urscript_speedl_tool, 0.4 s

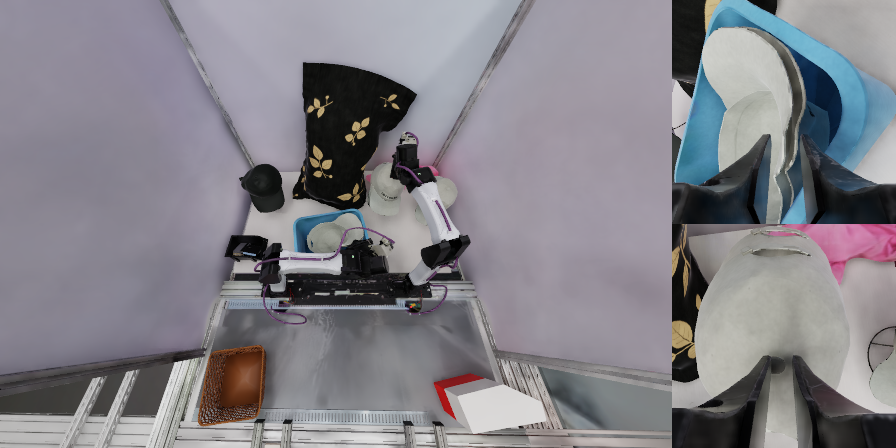R 251 616 610, 13 51 85, 99 0 -16, 17. L 70 742 319, 21 51 84, 51 67 -54, 21. Camera 955, -2 87 49, 100 3 0

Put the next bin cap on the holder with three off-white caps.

speedl(in_tool([-0.026, -0.002, 0.057, 0.00, 0.03, 0.00]), a=5) # right
rq_move(255) # right
speedl(in_tool([-0.002, 0.001, 0.004, 0.01, -0.03, 0.05]), a=5) # left
rq_move(195) # left
